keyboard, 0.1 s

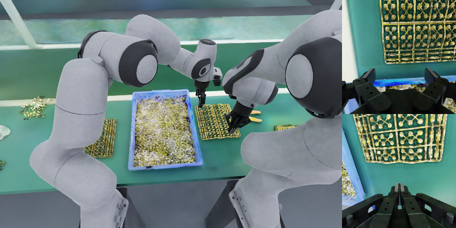R 279 750 519, -23 94 -25, 97 24 1, 1. L 148 765 717, -1 100 -7, 7 -6 -100, 85. Camera 858, 0 77 63, 100 0 0

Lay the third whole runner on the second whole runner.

R> a14 r1 s2 x1 L> a14 r1 s2 x1
